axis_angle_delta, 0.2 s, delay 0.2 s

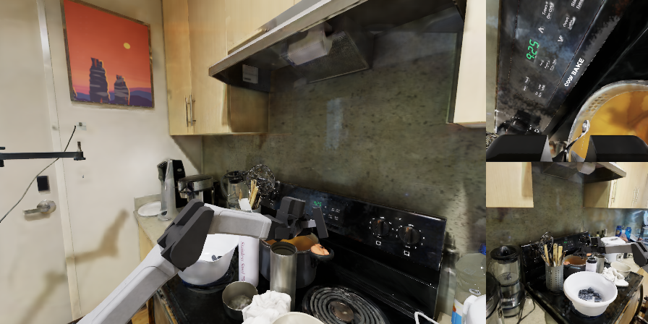R 671 -77 182, 94 23 -26, -16 -38 -91, 6. Camera 11 -435 517, 73 67 -12, 67 -74 0

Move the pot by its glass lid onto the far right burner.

position: 0.4 -0.4 5.5; rotation: -0.05 -1.00 -0.02 6.5; gripper: 0.0
